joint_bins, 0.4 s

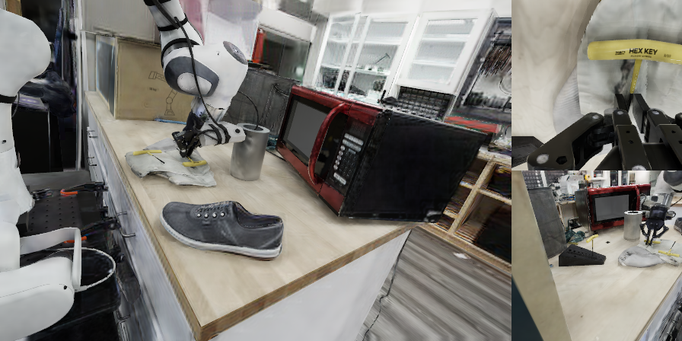R joints 85 -29 -98 -145 -2 139 -112, 429 14 41, -5 49 -87, -98 -17 -4, 14. Camera 127 -662 311, 61 70 -37, 78 -59 19

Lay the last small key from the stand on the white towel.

66 129 200 125 121 110 133 42
